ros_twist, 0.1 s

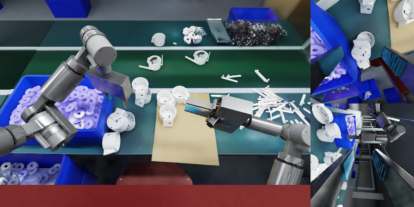R 320 -118 308, 34 94 -4, -1 5 100, 36. L 400 158 207, 0 -1 -100, -41 -91 1, 74. Base. Head 0 58. Camera 59 1 735, 53 0 -85, 0 -100 1

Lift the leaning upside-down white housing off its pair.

right_twist: {linear: {x: 0.000, y: 0.000, z: 0.000}, angular: {x: 0.00, y: 0.00, z: 0.00}}
right_gripper: {position: 0.036}
left_twist: {linear: {x: -0.002, y: -0.006, z: -0.028}, angular: {x: 0.00, y: 0.00, z: 0.00}}
left_gripper: {position: 0.074}
cmd_vel: {linear: {x: 0.000, y: 0.000}, angular: {z: 0.00}}
head: {pan: 0.00, tilt: 0.00}
